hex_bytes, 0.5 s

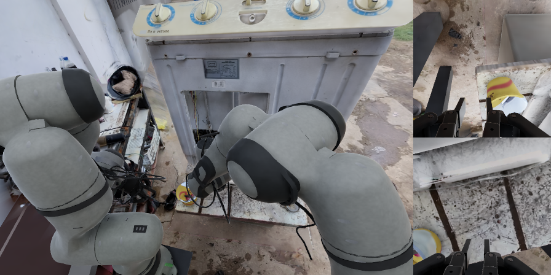R -68 868 468, 1 100 0, 89 -1 -46, 21. L -357 812 431, 51 86 -1, 21 -11 97, 32. Camera 967, -9 72 69, 99 12 0

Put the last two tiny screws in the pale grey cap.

84892599B807803634C42800800800800800800A1F
